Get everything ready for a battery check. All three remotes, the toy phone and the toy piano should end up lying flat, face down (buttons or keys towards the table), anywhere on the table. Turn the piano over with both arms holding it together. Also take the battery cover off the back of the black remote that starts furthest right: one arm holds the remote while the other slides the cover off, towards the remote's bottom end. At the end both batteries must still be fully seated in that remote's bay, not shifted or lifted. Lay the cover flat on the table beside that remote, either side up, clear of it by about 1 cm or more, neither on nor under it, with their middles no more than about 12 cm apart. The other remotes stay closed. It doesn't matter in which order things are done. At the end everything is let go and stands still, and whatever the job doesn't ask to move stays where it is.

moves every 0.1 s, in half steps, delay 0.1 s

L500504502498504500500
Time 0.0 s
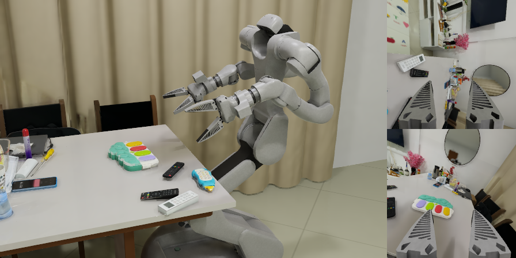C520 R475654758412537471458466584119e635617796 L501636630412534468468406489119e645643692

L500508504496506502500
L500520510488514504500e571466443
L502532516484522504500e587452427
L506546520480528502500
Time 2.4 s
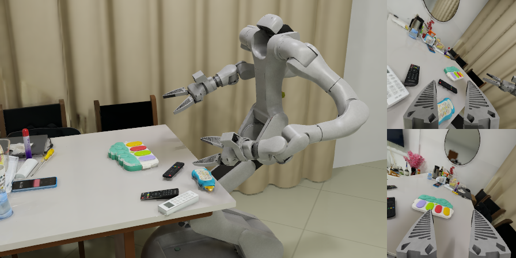C520 R475654758412537471458466584119e635617796 L508667647422525557533440573098e651618627

L506518510472532504500
L506518510472530504500
L506518510474530504500
L508518510474530504500
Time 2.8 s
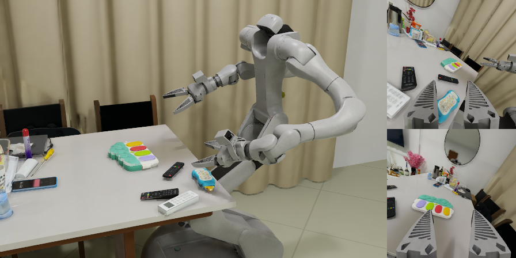C520 R475654758412537471458466584119e635617796 L509671649434535567551455573098e643613618

L508516508472530504500
L508516510472532504500
L508516510472532502500e453448463
L506514508472530504500e453444465
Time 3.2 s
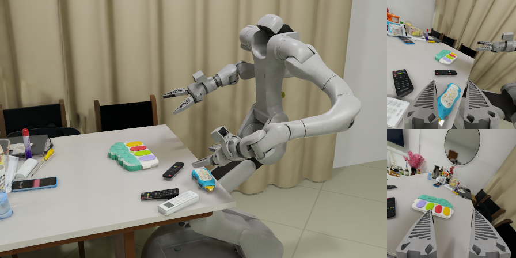C520 R475654758412537471458466584119e635617796 L511675652448546572567469568098e635607611

L508516506470530504500
L508518506470530504500
L508512510472530504500
L508512510472530504500
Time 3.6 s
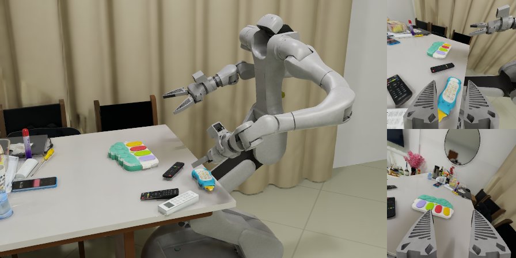C520 R475654758412537471458466584119e635617796 L513679654462559571580483557098e626598606

L508510510474530504500
L504504506482520502500
L500500502484516502500e486498496
L506506504486514502500e490506498
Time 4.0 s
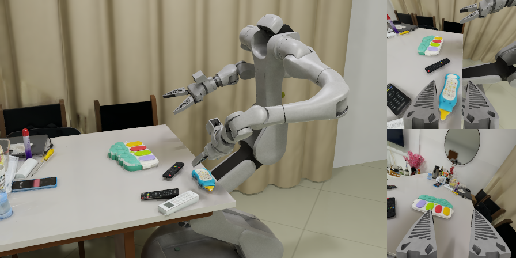C520 R475654758412537471458466584119e635617796 L515682656472569567589492545098e620593603

L502504508488514502500
L506508506488514502500
L500500500492510502500
L504502504492510502500
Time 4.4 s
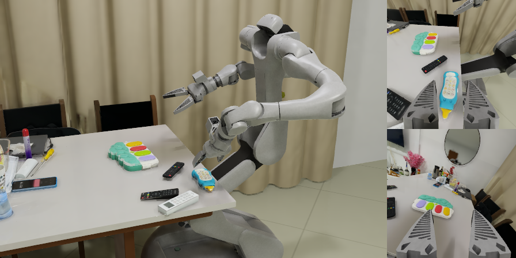C520 R475654758412537471458466584119e635617796 L516683657477574563593497537098e618593603

L504504504488512502500e492504498
L504504504490510500500e496508500
hold
hold
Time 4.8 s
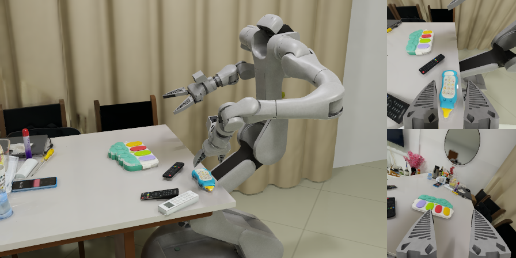C520 R475654758412537471458466584119e635617796 L517684658481577560595499531098e617594603

hold
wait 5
L498506502
L494514504
L488528508500502502500
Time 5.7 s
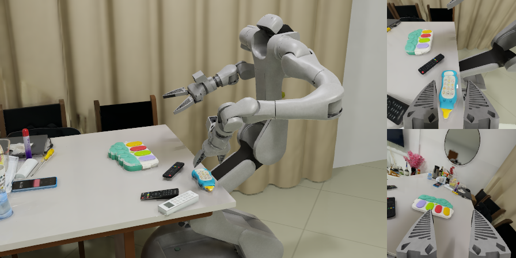C520 R475654758412537471458466584119e635617796 L517685658482578560595499531098e616595603

L480538508
L478538512500502504500
L480530510
L484520508
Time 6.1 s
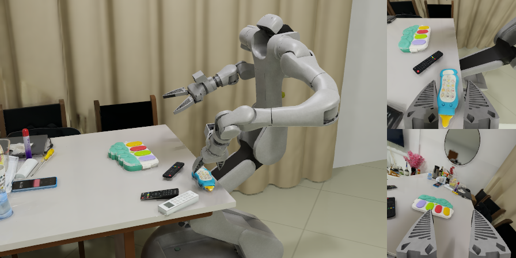C520 R475654758412537471458466584119e635617796 L516693661483578560596499529098e613600603

L488518506e486502498
L490518504e486498498
L490512500
L492508500
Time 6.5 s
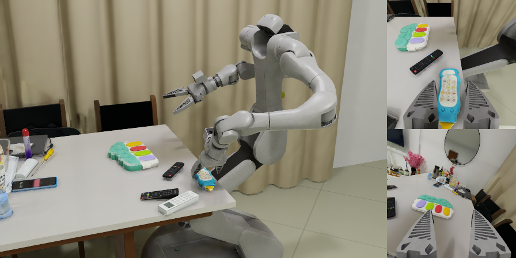C520 R475654758412537471458466584119e635617796 L515698662482578560596499529098e611602603

L492508502
L494508502
L494508502
L494508500
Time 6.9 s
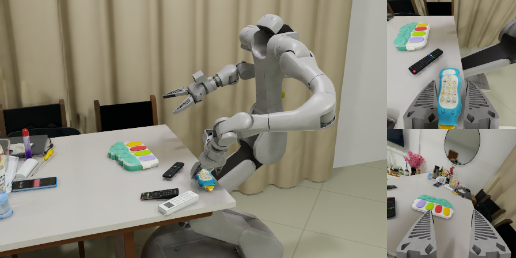C520 R475654758412537471458466584119e635617796 L514700663482578560596499529098e610603603

L494508500500500500494e490496498
L494506500500500502494e490494496
L490498496500500502488
L494498498500500502488
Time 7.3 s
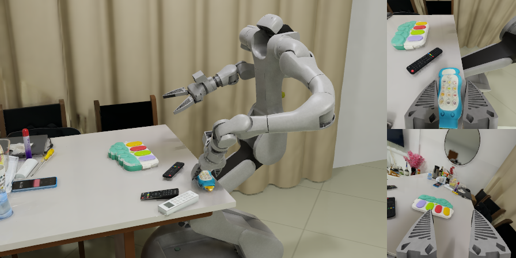C520 R475654758412537471458466584119e635617796 L514702663482578560596499529089e609604603

L496496500500500500488
L498498498500500500488
L498498498500500500488
L500500500502500500488
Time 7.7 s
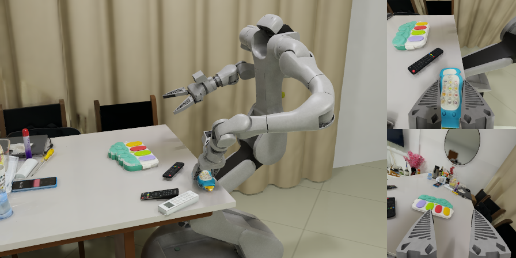C520 R475654758412537471458466584119e635617796 L513701663482578560596499529071e609603603

L500500500502500500488
L500500500500500500494
L500500500500500500494
L500500500500500500494
